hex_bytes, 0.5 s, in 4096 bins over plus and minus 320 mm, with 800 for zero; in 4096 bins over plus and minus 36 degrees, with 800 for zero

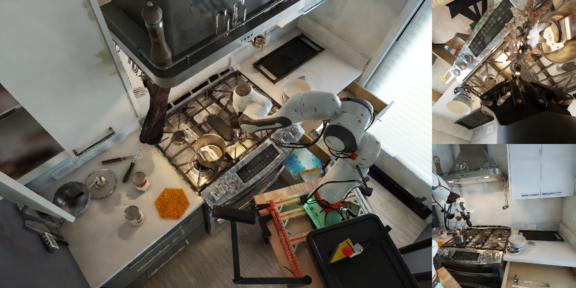R 130 1288 851, 5 99 14, -100 5 2, 11. Camera 1517, 0 87 49, 100 0 0

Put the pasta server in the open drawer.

5FC4798B391285FAA6FFC
